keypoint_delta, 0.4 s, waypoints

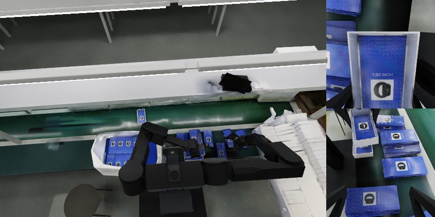R 424 1217 394, -77 63 9, 11 0 99, 85. L 207 1283 364, 20 98 4, 13 1 -99, 69. Camera 1374, -2 87 49, 100 2 0

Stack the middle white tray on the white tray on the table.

R500500500499500496500500505 L500533490500499501502501492
